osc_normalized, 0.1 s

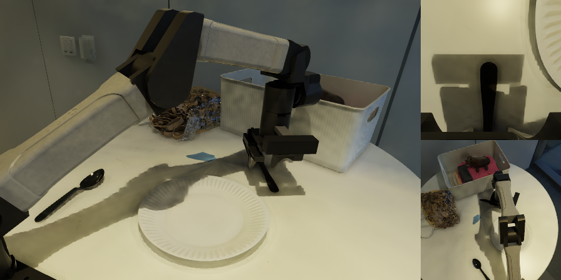R 452 -252 12, -2 0 -100, -50 86 1, 49. Camera -132 -358 342, 84 34 -43, 39 -92 4

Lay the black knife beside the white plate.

[0.005, -0.007, -0.001, -0.007, -0.011, -0.002, 0.74]
